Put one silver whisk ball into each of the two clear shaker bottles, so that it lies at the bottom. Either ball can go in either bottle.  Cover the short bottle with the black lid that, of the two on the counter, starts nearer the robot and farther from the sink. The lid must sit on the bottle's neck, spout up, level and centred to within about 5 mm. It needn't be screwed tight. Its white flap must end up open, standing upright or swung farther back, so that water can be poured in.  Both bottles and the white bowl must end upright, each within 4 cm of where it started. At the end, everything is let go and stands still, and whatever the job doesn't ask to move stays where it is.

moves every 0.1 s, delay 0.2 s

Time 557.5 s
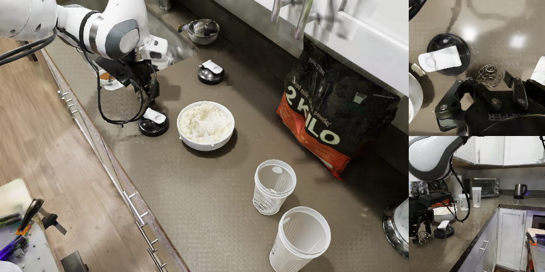C551 R455679429499600498430501571060e404559337

R501505501501501499490
R500505500501500500490
R499505499500500500490
R499505498
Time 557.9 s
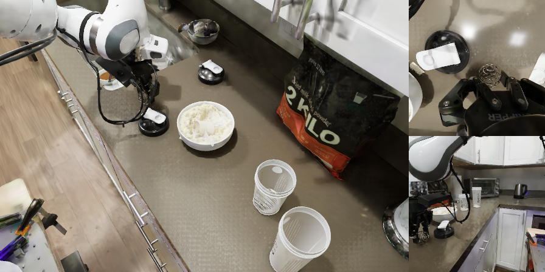C551 R455679431500600500430500572050e404559337

R498505498
R498505497
R498505497
R498505497
R498505497
R498505497
R498505497
R498505497
R498505497
R498505497
R498505497
R498505497
R498505497
R498505497
R498505497
R498505497
R498497497
R498488497
R500471492
R501453487
R506435468499498501490
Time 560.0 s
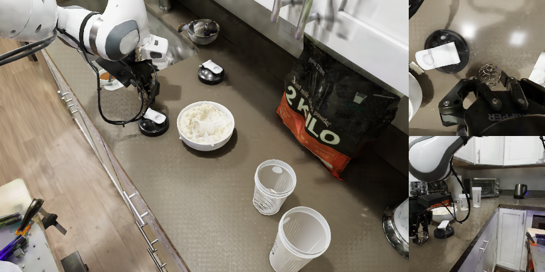C551 R456679431500600500430500572050e404559337

R509423449499496501490
R514423431499493502490
R515428418499491503490
R515437412499488503490
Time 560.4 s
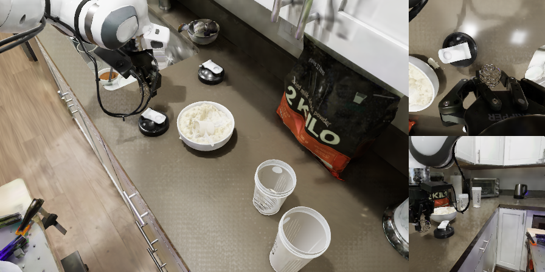C551 R460666425502600501430501572050e400554330

R514444411499486503490
R514450413500484503490
R515453414500483503490
R517456416500483503490
